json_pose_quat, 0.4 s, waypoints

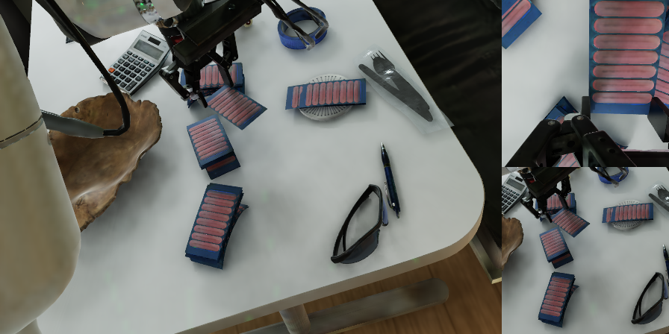R 582 132 73, -8 -5 -100, -78 62 3, 56. Camera -17 -219 717, 54 31 -78, 18 -95 -25
{"arm": {"position": [0.582, 0.132, 0.073], "rotation": [0.045, 0.434, -0.900, 0.006], "gripper": 0.056}}

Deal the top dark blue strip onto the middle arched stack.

{"arm": {"position": [0.563, 0.164, 0.060], "rotation": [0.073, 0.284, -0.956, 0.020], "gripper": 0.045}}
